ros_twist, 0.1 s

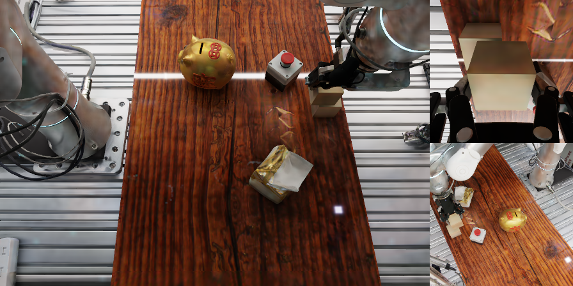R 626 80 123, -2 27 -96, -100 -2 1, 61. Camera 361 -312 725, -1 37 -93, 100 1 -1

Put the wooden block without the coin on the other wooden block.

twist: {linear: {x: 0.038, y: 0.010, z: -0.056}, angular: {x: 0.00, y: 0.00, z: 0.00}}
gripper: {position: 0.022}
